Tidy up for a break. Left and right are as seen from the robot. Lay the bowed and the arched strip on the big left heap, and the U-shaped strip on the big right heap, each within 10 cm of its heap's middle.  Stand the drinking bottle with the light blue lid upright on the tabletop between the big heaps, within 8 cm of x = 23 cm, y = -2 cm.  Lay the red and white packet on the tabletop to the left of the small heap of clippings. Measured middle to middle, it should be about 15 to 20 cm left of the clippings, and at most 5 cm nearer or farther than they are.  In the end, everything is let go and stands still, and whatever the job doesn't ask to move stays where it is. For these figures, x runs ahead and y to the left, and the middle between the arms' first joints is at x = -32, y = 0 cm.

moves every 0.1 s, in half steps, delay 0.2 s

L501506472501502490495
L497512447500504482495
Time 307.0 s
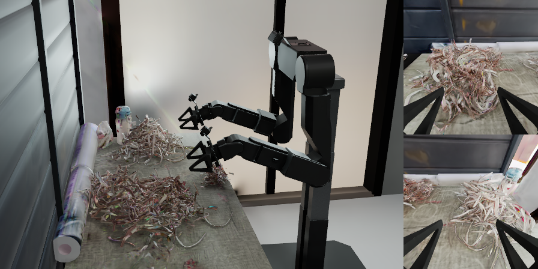C520 R475670753408537491490499599099e590680775 L487668639407536490488499599099e603680641

L495506415494502481488
L489502414494502481492
L488504418494502481500
L490508419498504480492
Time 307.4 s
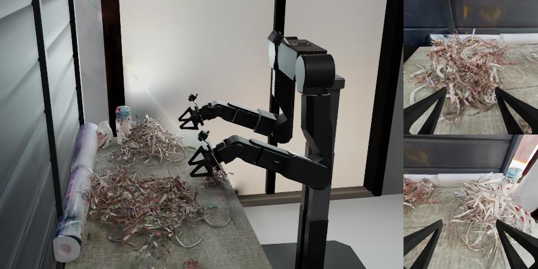C520 R475670753408537491490499599099e590680775 L488671631413548493491498600088e602678633

L491508415496502479491
L491508411494500479495
L490510417498502478492
L491510415498502478492
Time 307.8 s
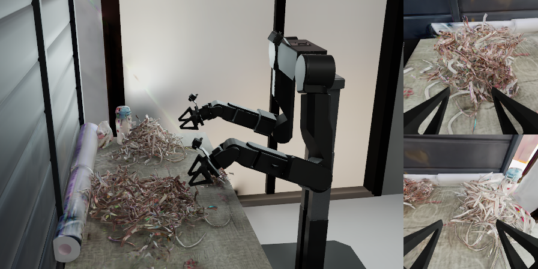C520 R475670753408537491490499599099e590680775 L488674616421561496495500600077e599673620

L491508411496502479495
L491508413498502480491
L493510413498502478491
L493510413498502478495
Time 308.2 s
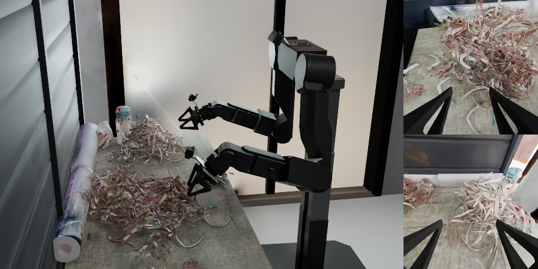C520 R475670753408537491490499599099e590680775 L488677602432573499498500600066e595666608

L493510413498502476492
L493514415498502476492
L492514419498502476495
L495528425499502474492e463436446
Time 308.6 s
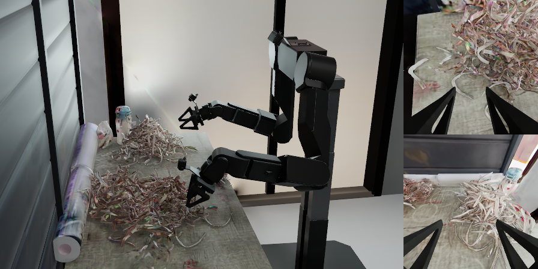C520 R475670753408537491490499599099e590680775 L487680587444583501501500600053e590658598

L493534429499504474492e457434449
L500532438496504476500
L492540459499498488500
L490552479
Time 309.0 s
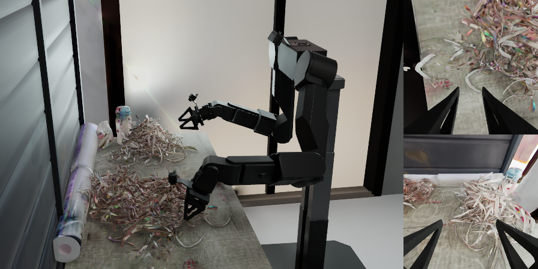C520 R475670753408537491490499599099e590680775 L487685574458591502504500600042e584648589

L495556485
L493544493
L490526501
L489522505
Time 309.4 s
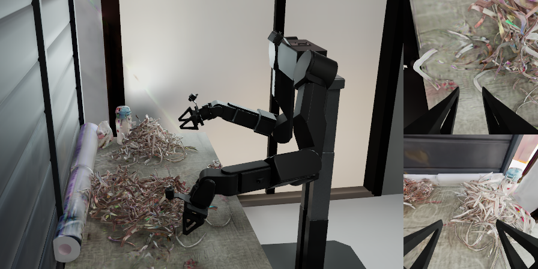C520 R475670753408537491490499599099e590680775 L486694568461592501503500600042e580646588

L489520507
L489520507
L489518509
L489514509
